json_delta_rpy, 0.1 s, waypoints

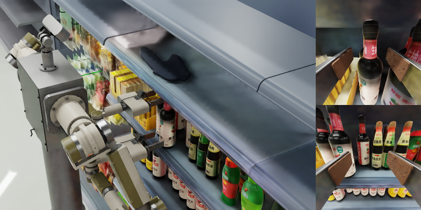R 382 -130 142, 100 1 1, 1 -100 0, 68. L 494 63 220, 100 2 0, 2 -100 0, 66. Camera -428 -1586 1343, 42 74 -53, 87 -49 0

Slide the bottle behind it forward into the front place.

{"right": {"position": {"x": -0.1, "y": 0.1, "z": -0.7}, "grip": 0.80}, "left": {"position": {"x": -5.2, "y": -0.1, "z": -1.1}, "rotation": {"roll": 0.1, "pitch": 1.2, "yaw": 0.4}}}
